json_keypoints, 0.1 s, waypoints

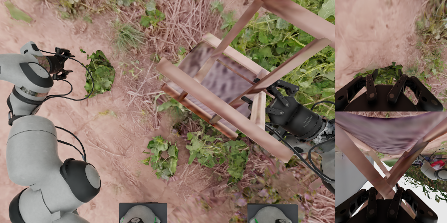R 556 -65 545, 57 82 -4, -82 57 -2, 53. L 745 627 156, 30 -20 -93, 88 -32 35, 70. Camera 487 145 1055, 3 3 -100, -1 -100 -3
{"right": {"points": [487.1, -162.6, 550.4, 586.0, -85.6, 545.6, 525.9, -43.5, 544.4]}, "left": {"points": [708.9, 651.0, 267.6, 784.5, 613.1, 171.4, 705.3, 641.5, 139.9]}}

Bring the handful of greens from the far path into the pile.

{"right": {"points": [497.7, -165.0, 578.5, 580.3, -76.4, 578.4, 553.1, -57.2, 578.3]}, "left": {"points": [710.2, 650.9, 268.0, 784.6, 613.1, 170.8, 705.4, 642.0, 140.3]}}
